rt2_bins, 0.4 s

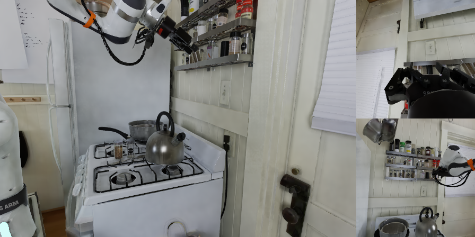R 627 -73 520, 73 -37 -58, 46 89 1, 76. Camera 67 -654 390, 63 75 -18, 77 -64 2

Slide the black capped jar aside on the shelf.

0 124 56 149 129 127 153 31
